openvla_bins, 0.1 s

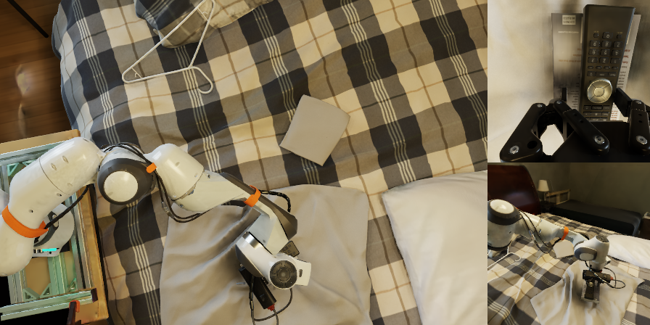R 99 322 1404, 0 15 99, -55 -83 13, 67. Camera 1487, 0 -15 -99

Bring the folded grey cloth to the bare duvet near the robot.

128 128 128 128 128 128 193
